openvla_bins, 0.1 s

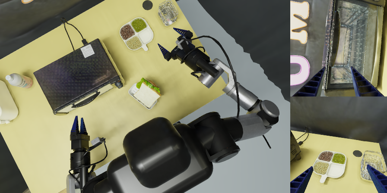R 104 -283 1147, -68 -65 34, 70 -72 2, 103. L -310 105 1148, -5 -96 27, 23 26 94, 51. Camera 1347, 0 -8 -100

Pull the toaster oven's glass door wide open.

128 128 128 128 128 128 255 129 125 128 127 126 134 124
